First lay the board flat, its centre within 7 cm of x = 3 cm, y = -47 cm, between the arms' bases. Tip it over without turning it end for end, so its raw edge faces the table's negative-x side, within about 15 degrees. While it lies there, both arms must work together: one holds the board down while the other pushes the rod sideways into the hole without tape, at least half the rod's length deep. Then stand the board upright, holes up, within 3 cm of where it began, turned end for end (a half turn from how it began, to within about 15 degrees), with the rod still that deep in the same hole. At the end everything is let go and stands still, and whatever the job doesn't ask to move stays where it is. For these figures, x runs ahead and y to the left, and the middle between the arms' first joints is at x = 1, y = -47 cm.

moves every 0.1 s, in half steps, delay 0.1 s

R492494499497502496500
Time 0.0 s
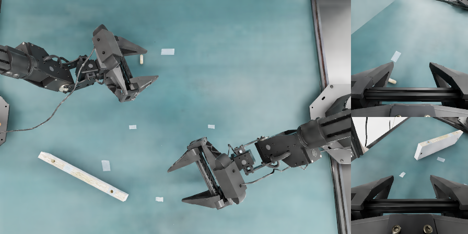C578 R505678250415540465455480587068 L492678321584542534540495408067

R482490501494504491500
R459472499487510482500 L492496501500494500500
R441452499482514479500 L482494501498490502500
R425438499482520477500 L467484500496478503500
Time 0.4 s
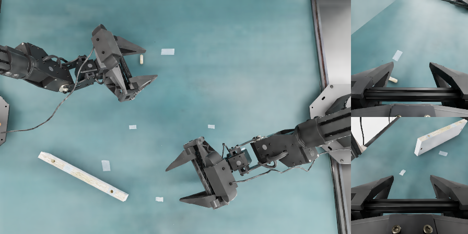C578 R502678250419549467458491590068 L490679322582543537543496410067

R421436500486522476500 L457472500494470501500
R420442498491526475494 L455468496492462501493
R420446498496528476494 L451472499490458502493
R422454498496532478494 L457476500490456502493
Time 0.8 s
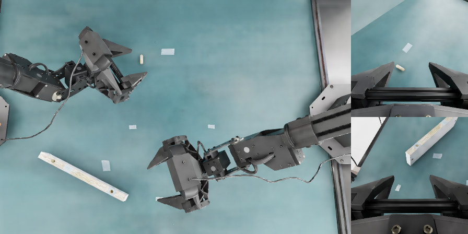C578 R492673251424560474470503595065 L483676322573547550558495419063

R430468492498536478500 L462480501490456502500
R432474494505536485500 L471484499491456504495
R433472490510534490500 L482480501490456500500
R437474491509536494500 L496482501492456499495
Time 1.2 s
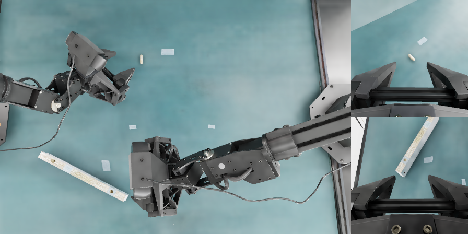C578 R480671252431573493498507600061 L474675322553554565579496439055

R439476491509540496500 L504484499492456499500
R441480490508540501494 L512492498492456499495
R443480490509540504494 L516502497492456501500
R447480489508540509495 L524506498492456503495
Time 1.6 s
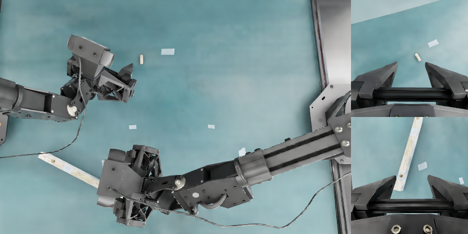C578 R471673253436576515525502597056 L474674322533558574593495463049

R449478489508538511500 L532508498492456503500
R459474489506528511500 L540512499492458503495
R470472489504518511500 L544514496492460501500
R480470489502510510500 L536506496496474499500
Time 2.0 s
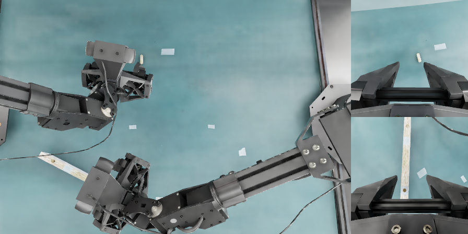C578 R466675253439574529542499591054 L478677322512562577599498485044

R484466491502504510500 L534502498498480498500
R488466488499500508500 L532500498498484498500
R490466488499498508500 L533498500498484498500
R489466486499498508500 L530498499498488498500
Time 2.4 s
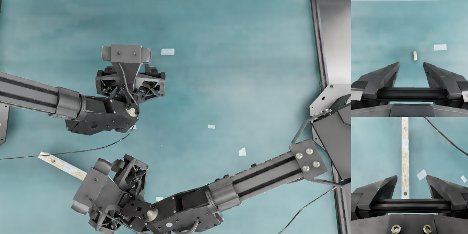C578 R465675253440573532545498589054 L483680321500565576600501500043

R490464488499498508500 L527498503500488498500
R494470489499500506500 L521494504499492496500
R497478492 L523494504499492496500
R497480496 L523494506499492496500
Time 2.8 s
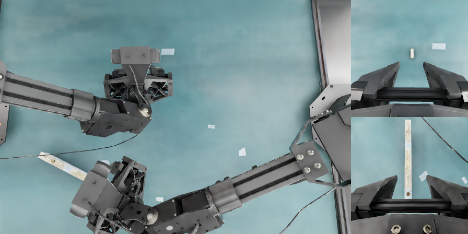C578 R464673252438572532545499590054 L485681321495565575600502505043

R498486500 L521492506501492496500
R498486500 L518490507501494496500
R498490500 L516488507
R498490500 L513488506
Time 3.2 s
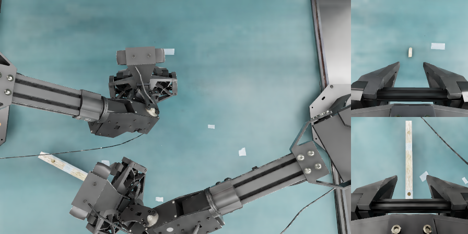C578 R464672252438572532545499590054 L486682321492566575600502509043

R500490500 L512488508
R500496502 L511488506
L512488508
L509488506
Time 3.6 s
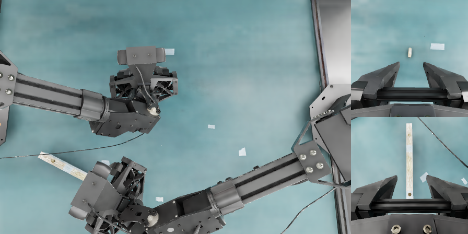C578 R464671252437571531545500589054 L487682321492566575600502509043

L509492503
L504494501
L502496500
L502496500
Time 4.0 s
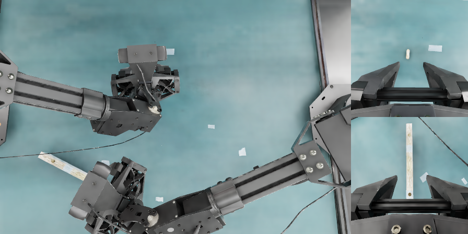C578 R464671252437571531545500589054 L488681322493565575600501509043

hold
L502496500
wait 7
R490508502500500500494 L497506505500502500493
R481518506500500500494 L492514512500504500493
R471532507500498500489 L487526521500506500488
R470546512502500498492 L481536528500506502491
R474552515501500496495 L480534526498504502495
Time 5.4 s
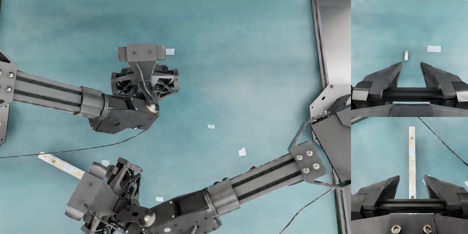C578 R461671251436570530544501590044 L488682324496565576600499507031

R484550511501500496494 L481532520499504504494
R491544506502500498495 L482532513499502504494
R495542505 L485530509
R496540503 L483530509501502506500
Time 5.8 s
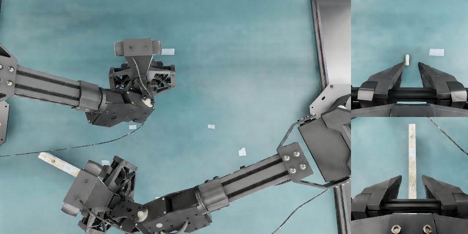C578 R459676252436571531544501590037 L487685327498566575600498505024

R498538502 L483532507501502508500
R499540506 L483534505499500508500
R499544506 L483534505499500508500
R501540504 L483530505499500506500
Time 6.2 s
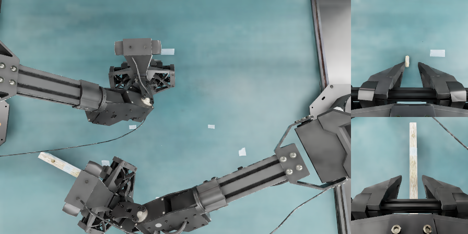C578 R458678252436570530544501590037 L487686328498565576600498504023

R503536506 L484528503499500506500
R501528506 L484524503499500506500
R503530506 L486524501499500506500
R503530506 L484524501499500506500
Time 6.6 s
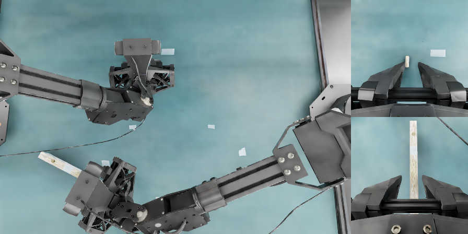C578 R458679252435570530544501590037 L487687328499565576600497504023

R503528506 L484522501499500506500
R503522504 L488516500
R501514504 L494510501
R501508504 L496506501
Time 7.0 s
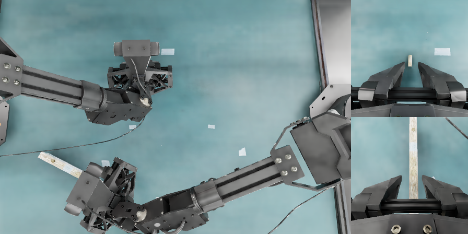C578 R458683252437571531544500590037 L485689328497566575600500504023

R501502504
hold
hold
hold
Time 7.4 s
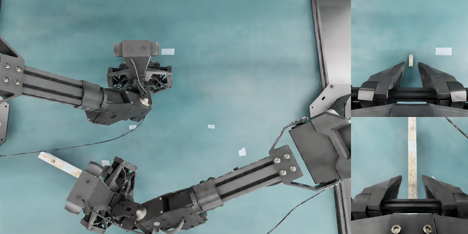C578 R458683253437571531544500590037 L485690328497566575600500504023

hold
R500500502500500500489 L500504500
R503498504500500500489 L498508500
R500496502500500500481 L498510500
R500496500498500500486 L498510502
